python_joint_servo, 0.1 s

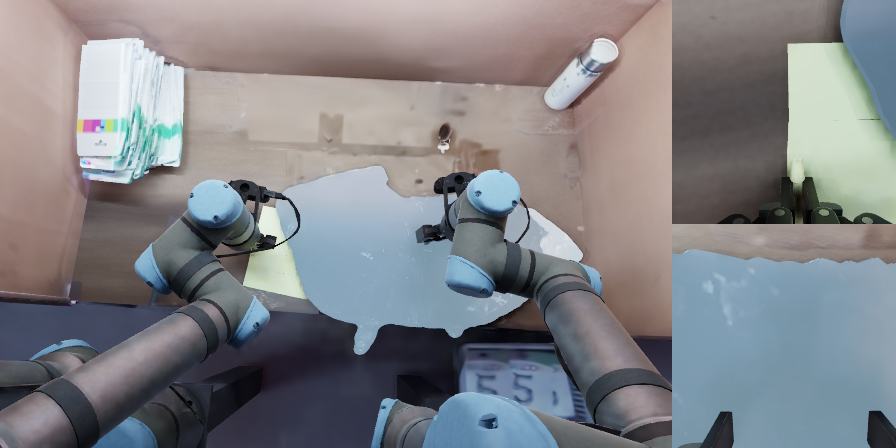R joints 76 -80 133 -142 -90 -24, 424 -270 11, 0 0 -100, 18 -98 0, 88. L joints 51 -82 135 -141 -90 -30, 386 166 17, 0 0 -100, -15 -99 0, 8. Camera 221 -50 916, 24 3 -97, 5 -100 -2
right.servo_j([1.332, -1.389, 2.324, -2.477, -1.567, -0.418])
right.gripper.move(0.088)
left.servo_j([0.892, -1.438, 2.358, -2.460, -1.564, -0.531])
left.gripper.move(0.008)

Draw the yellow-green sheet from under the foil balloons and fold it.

right.servo_j([1.332, -1.385, 2.324, -2.479, -1.567, -0.417])
left.servo_j([0.893, -1.439, 2.357, -2.459, -1.565, -0.529])
left.gripper.move(0.000)
